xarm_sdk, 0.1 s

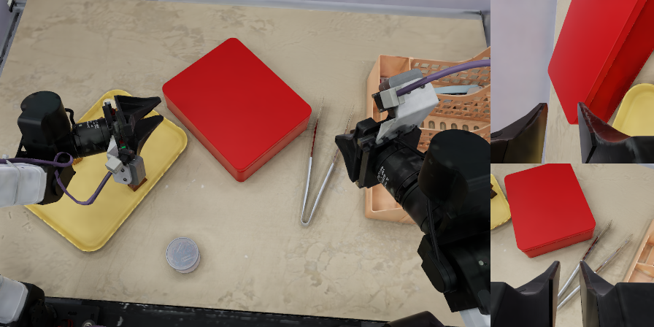R 278 -176 263, 82 45 -35, 46 -88 -4, 18. L 369 139 129, 41 -90 -16, -47 -6 -88, 32. Camera -3 -43 808, 38 2 -92, 7 -100 1
right.set_servo_cartesian([278.2, -176.2, 263.3, -173.6, -69.5, 21.7])
right.set_gripper_position(175)
left.set_servo_cartesian([369.2, 139.4, 128.6, -100.6, -26.4, -150.5])
left.set_gripper_position(315)

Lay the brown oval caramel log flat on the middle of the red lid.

right.set_servo_cartesian([278.2, -176.2, 263.4, -173.6, -69.5, 21.7])
right.set_gripper_position(179)
left.set_servo_cartesian([355.6, 150.2, 123.3, -109.5, -40.2, -138.4])
left.set_gripper_position(312)
